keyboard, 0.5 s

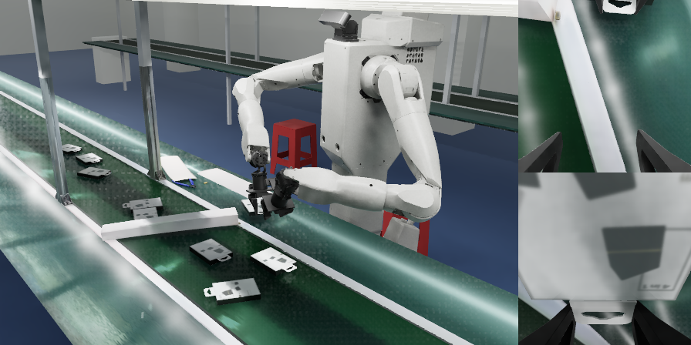R 11 838 1843, 7 97 -24, 96 0 28, 43. L 50 781 1682, -20 84 50, 93 1 36, 59. Camera 879, 0 34 94, 100 0 0

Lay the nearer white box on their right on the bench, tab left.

R> a1 f12 s1 q2 x1 L> d10 f1 w9 e1
